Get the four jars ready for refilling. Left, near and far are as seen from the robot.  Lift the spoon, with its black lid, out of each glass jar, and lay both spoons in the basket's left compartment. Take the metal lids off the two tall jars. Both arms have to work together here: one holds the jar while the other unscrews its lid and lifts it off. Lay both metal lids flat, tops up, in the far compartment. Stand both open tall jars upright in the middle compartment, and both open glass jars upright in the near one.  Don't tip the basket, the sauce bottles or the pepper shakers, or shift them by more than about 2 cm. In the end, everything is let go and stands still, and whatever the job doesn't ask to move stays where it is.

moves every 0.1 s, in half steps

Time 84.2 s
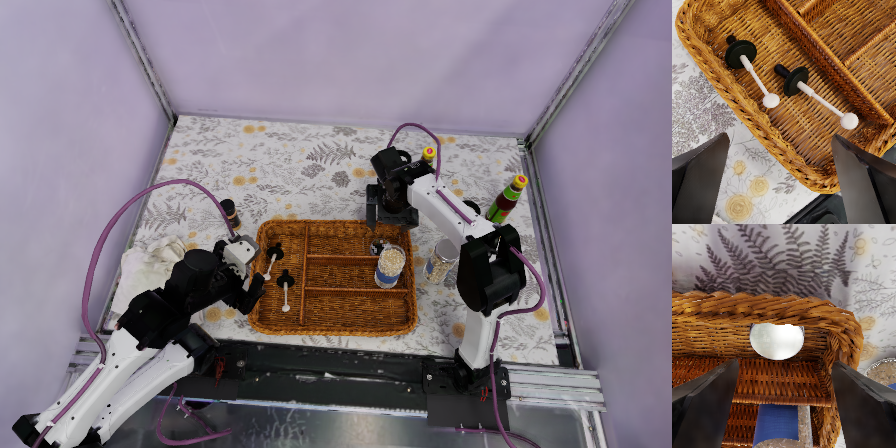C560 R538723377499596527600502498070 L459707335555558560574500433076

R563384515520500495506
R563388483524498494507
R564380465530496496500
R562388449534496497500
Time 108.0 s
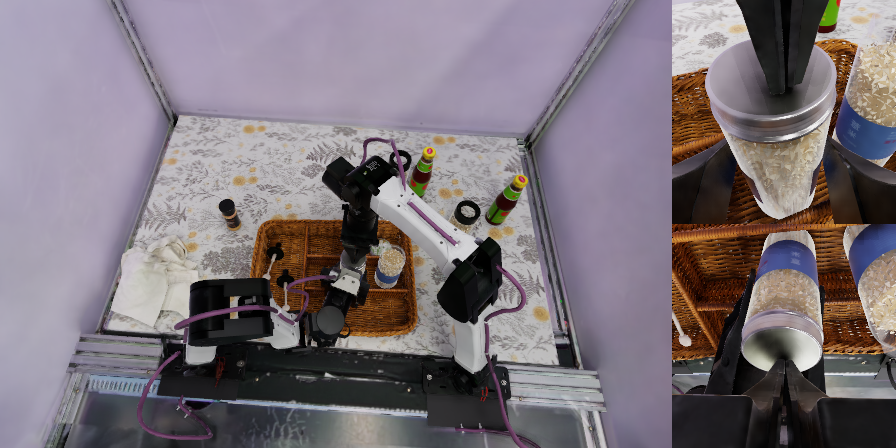C560 R514706345497600499599502486000 L516721348538500593593502462059

R504518506501366492500
R506518506501382492500
R506518506501396492500
R509512507501428492500
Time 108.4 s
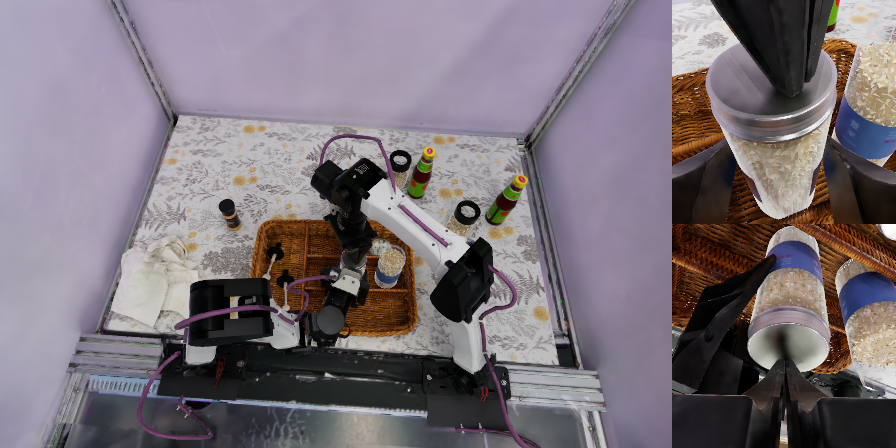C560 R514705345497600499589503545000 L516721348538501592592502462059

R507508510501454492500
R505500512504474494500
R503492510506484496500
R501488510508490497500
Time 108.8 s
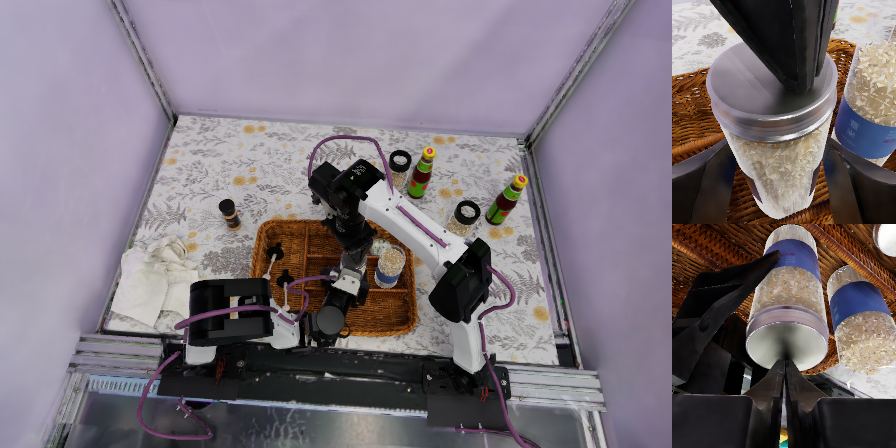C560 R514705345498600499583502556000 L516721348538500592592502462059

R499488510508492499500
R497482508510494501500
R497476508510494503500
R497470508512496505500
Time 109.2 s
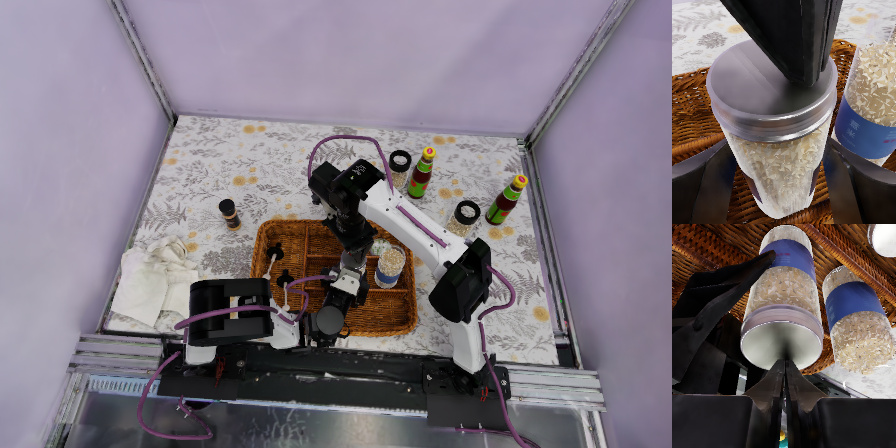C560 R515705345499600500582501557000 L516721348538500592592502462059

R495470508513496507500
R495470508513496507500
R494470506513496507500
R494470506513496507500
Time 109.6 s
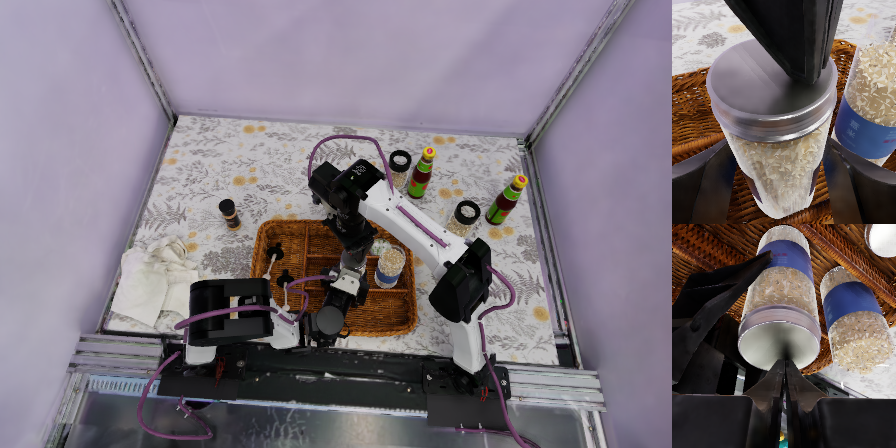C560 R515705345499600501582500557000 L516721348538500592592502462059

R492470507513496507500
R492470505511496507500
R492474505511496507500
R492480503506496506500
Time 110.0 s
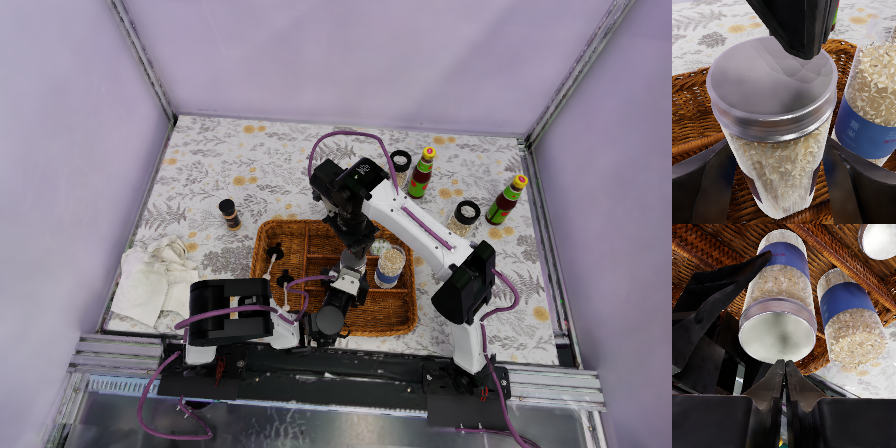C560 R515702346497600505582500557000 L516721348538500592592501462059

R494490500
R496498500
R500506500
R502508498
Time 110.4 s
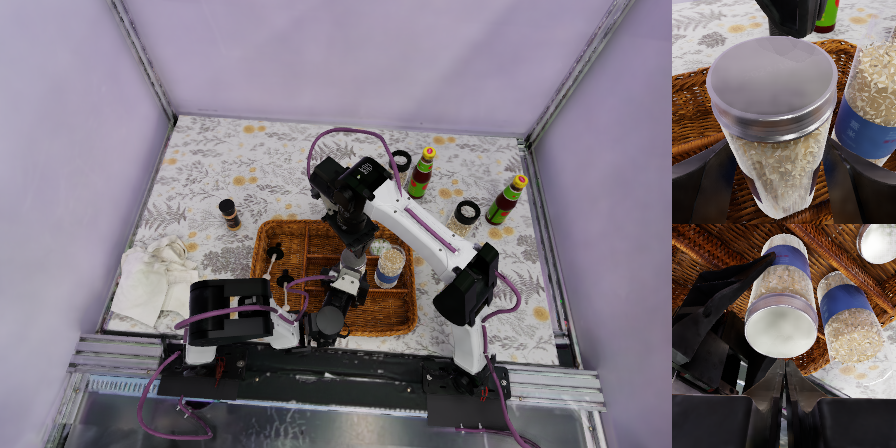C560 R514701346495600507581500558000 L516721348538500592592501462059

R502508498
R502508498
R500508500
R500508500
R500508500
R500508500
R500508500
R500508500
R500508500
R500506500
hold
